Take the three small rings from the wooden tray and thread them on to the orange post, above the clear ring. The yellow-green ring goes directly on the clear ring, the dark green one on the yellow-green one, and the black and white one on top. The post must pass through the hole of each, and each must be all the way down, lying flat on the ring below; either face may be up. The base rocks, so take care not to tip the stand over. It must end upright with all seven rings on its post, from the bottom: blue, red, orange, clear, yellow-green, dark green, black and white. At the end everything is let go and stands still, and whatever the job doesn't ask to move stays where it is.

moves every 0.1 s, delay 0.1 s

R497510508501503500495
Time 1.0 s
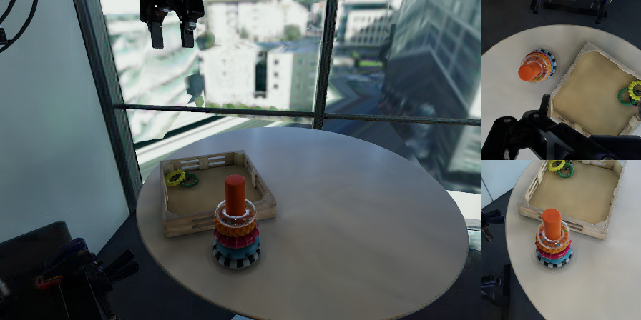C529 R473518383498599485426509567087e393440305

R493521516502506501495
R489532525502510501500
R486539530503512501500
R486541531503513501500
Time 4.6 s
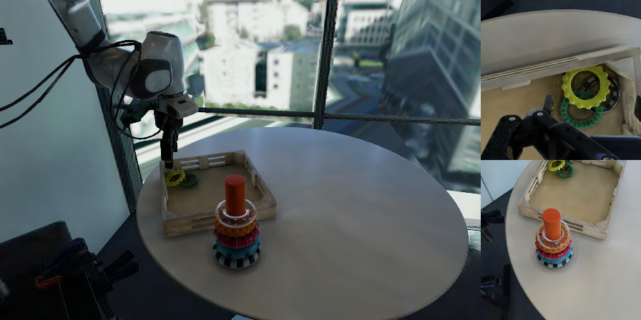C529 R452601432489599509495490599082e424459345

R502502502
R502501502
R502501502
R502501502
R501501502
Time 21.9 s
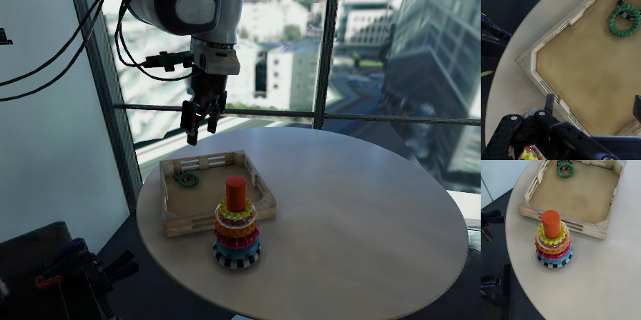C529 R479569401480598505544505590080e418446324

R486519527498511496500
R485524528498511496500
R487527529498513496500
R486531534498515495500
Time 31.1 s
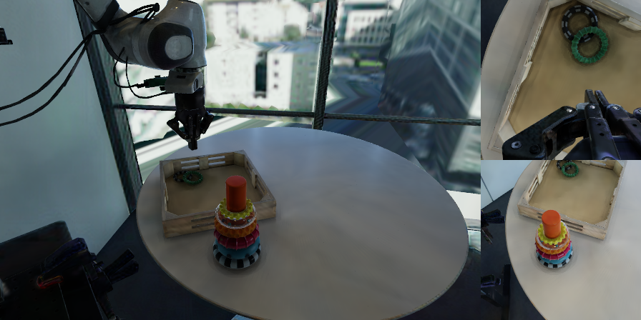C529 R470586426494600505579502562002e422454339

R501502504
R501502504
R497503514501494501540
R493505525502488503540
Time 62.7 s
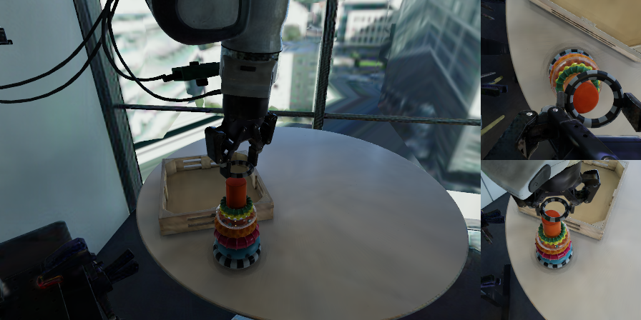C529 R502568364489599511576501565061e415443313

R493498494501497502490
R493498495501497502490
R494498496
R495497498
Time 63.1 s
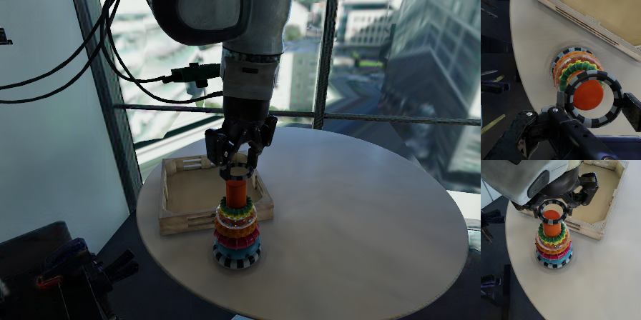C529 R502568362488599511575502566061e415443313

R496497500
R496497502
R497497502
R498498502
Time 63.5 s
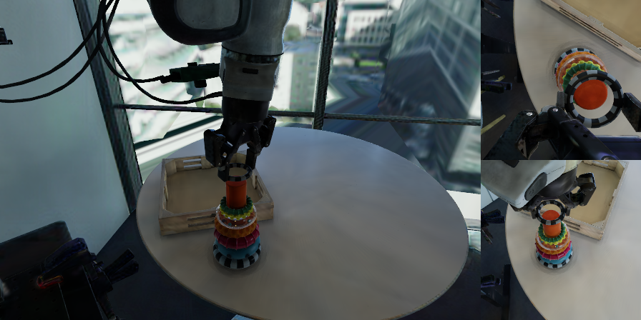C529 R501568362487598511574502567061e414443312

hold
hold
hold
hold
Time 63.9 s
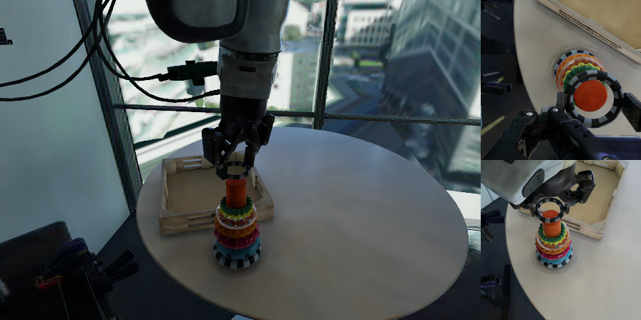C529 R500567362487598512574502567061e414443312

R501504500
R502508500501501501490
R502511500
R503513500
R505513500
R506514501
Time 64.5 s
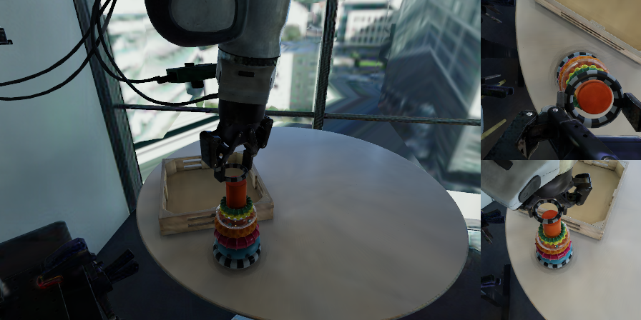C529 R499569362485598513575502566061e414443312

R507514502
R508514502
R508515502
R508516502
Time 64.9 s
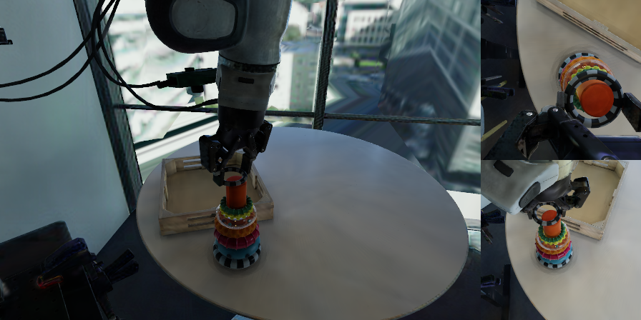C529 R499571361485598513575503566061e415443312

R508519502
R508522502
R508524502
R506528501
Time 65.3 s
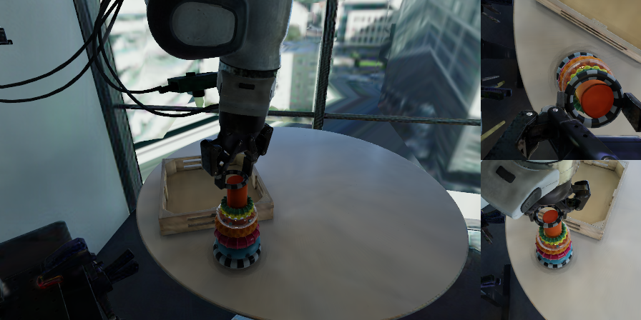C529 R500572362486598514575502566061e416443313

R504531500
R502531499
R500534499
R499536498
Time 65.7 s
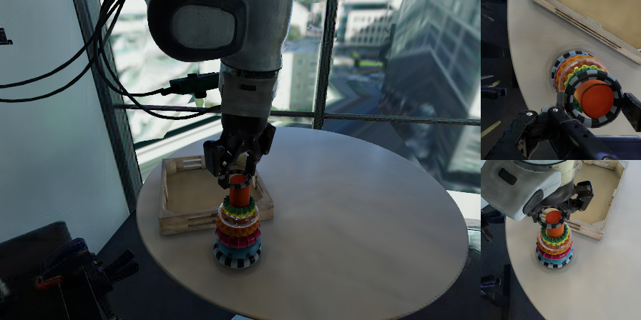C529 R501572362487598515575499566061e416444313

R499539498
R498542497497499501490
R497541496497499502490
R496541495497499502490
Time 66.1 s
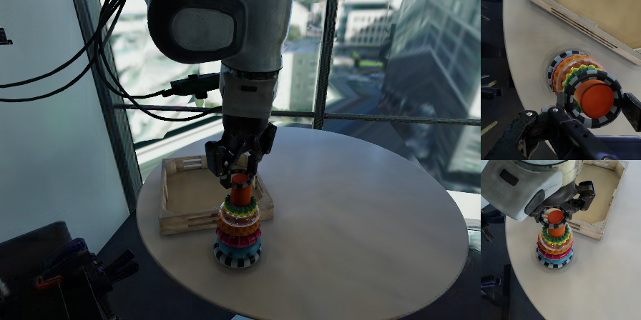C529 R502573363489598516575498566061e416444313

R495541494496499503490
R494541494496499503490
R494540493496500503490
R494540493496500504490
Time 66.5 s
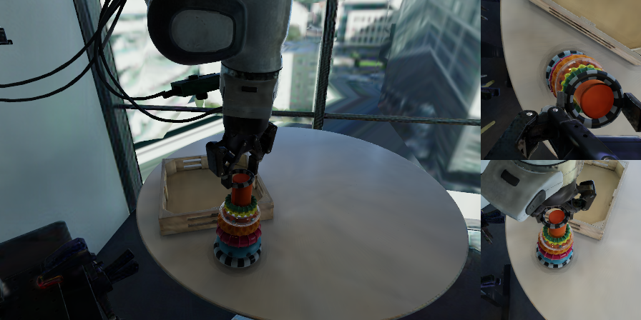C529 R502573363490598517575497566061e416444313

R493540493496500504490
R493540493496499504490
R493540493496499504490
R493540493496499504490
R494540493496500504490
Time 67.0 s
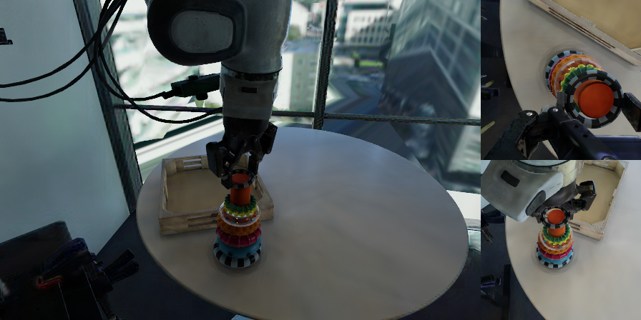C529 R501574363489598516575498566061e417444314

R502528497
R506513501
R506501503
R505494504
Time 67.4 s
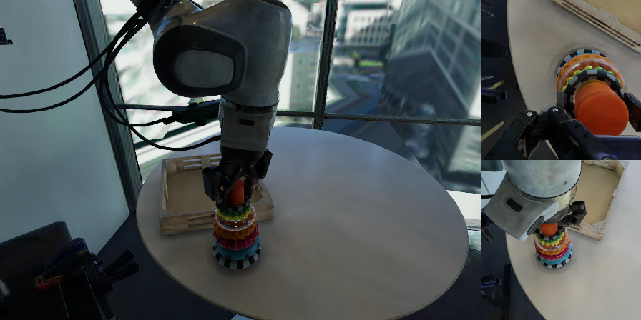C529 R500584361486598513575502566061e422446317

R503494503
R502495502
R500496501
R498497500
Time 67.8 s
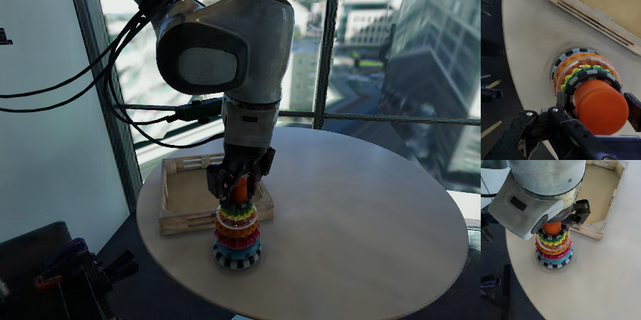C529 R501583362487598513575501566061e423446317

R498498500
R497498500
R497498500
R497498500
R498498500
R498498500
R499498500
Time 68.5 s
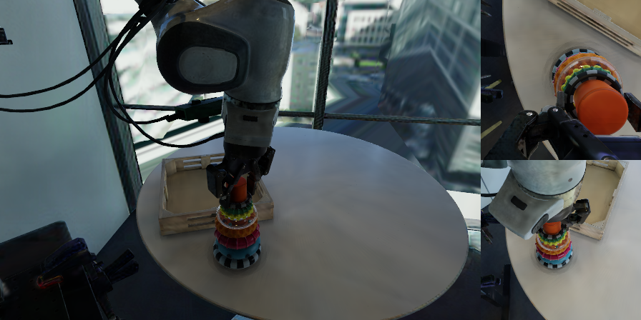C529 R501583362486598513575501566061e423446317

hold
hold
hold
hold
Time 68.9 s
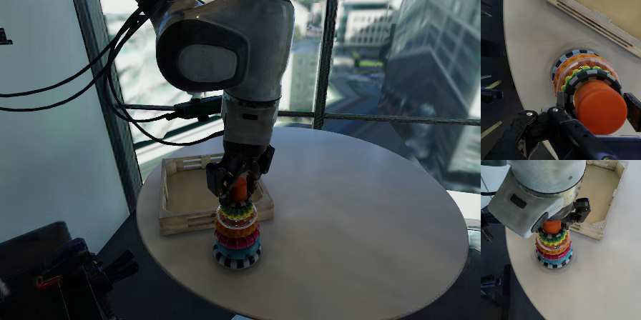C529 R501583362486598513575501566061e422446317

hold
R500501499500500500527
R500501499500500500527
R499501499500500500527
R499501500500500500519
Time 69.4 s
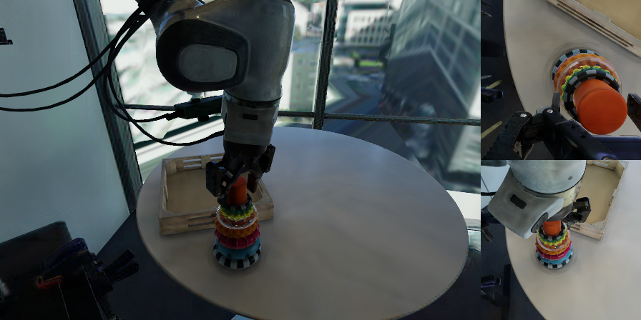C529 R501583362486598513575501566074e422446317

R499501500500500500509
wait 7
R500485500
R500469500
R500447500
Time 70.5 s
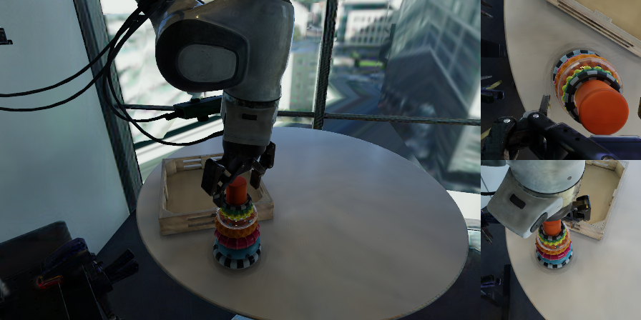C529 R500582362486598514575502566088e421446316

R501429500
R502428499
R502435498
R502459496
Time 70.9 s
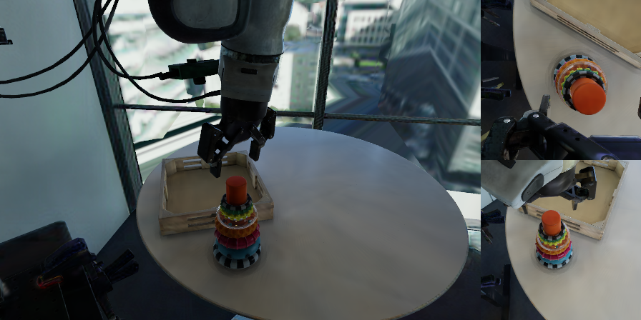C529 R500564363485598515575501566088e413443311

R503480496497499499500
R504494496497499499500
R505501496497499499500
R506501497497500499500
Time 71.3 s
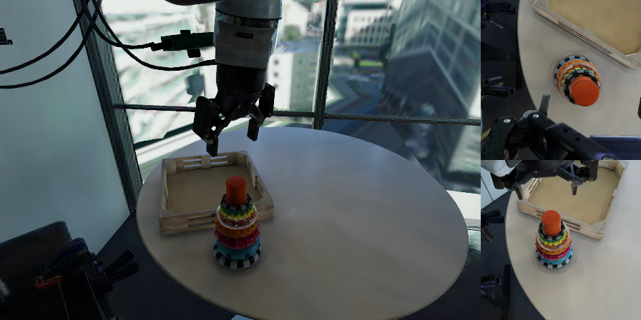C529 R499557363486598516575500566088e408441308

R506501497497500499500
R505501498
R505501500
R504500501
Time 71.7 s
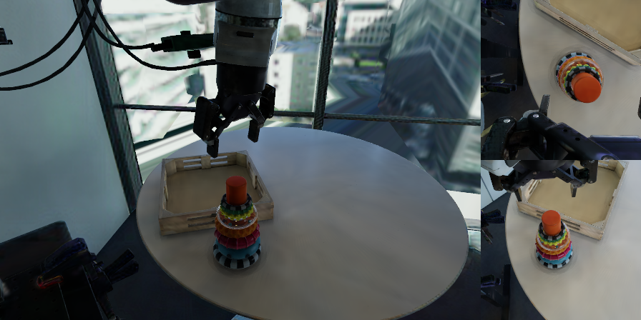C529 R500557362487598514575501566088e408441308

R504500502
R503501501
R501501501
hold
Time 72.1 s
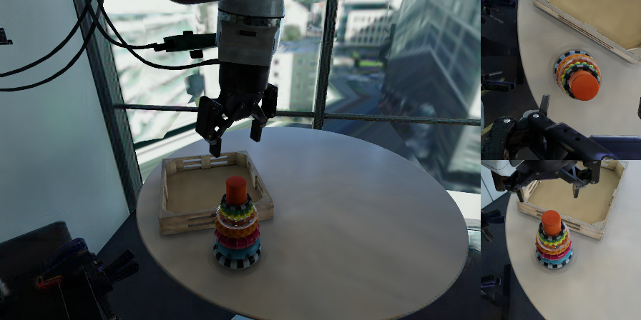C529 R501557362487598513575501566088e409442309

hold
hold
hold
hold
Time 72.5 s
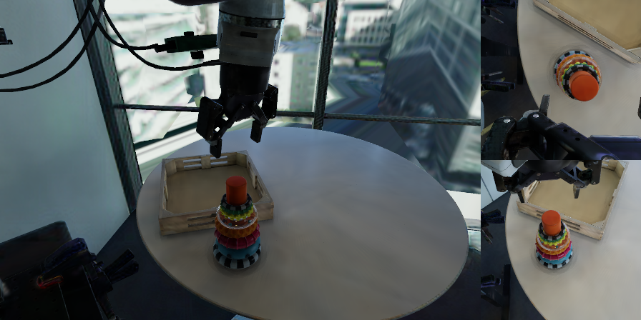C529 R501557362487598513575501566088e409442309

hold
hold
hold
hold
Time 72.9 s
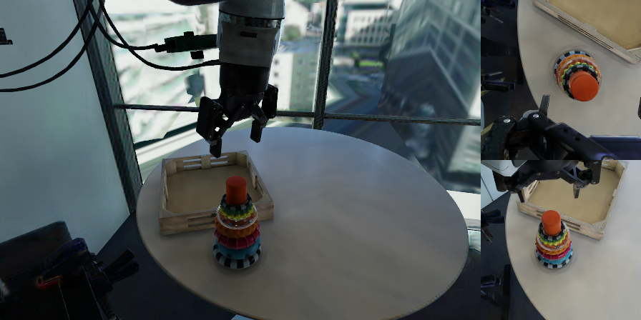C529 R501557362487598513575501566088e409442309

hold
hold
hold
hold
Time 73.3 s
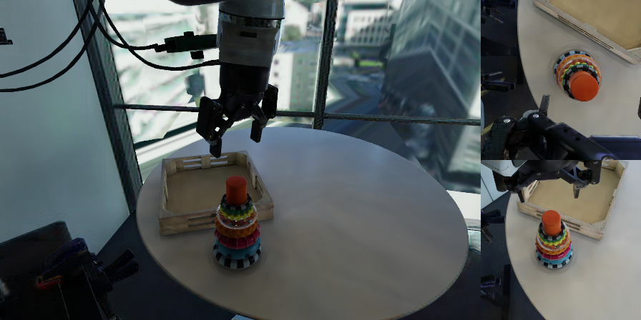C529 R501557362487598513575501566088e409442309

done
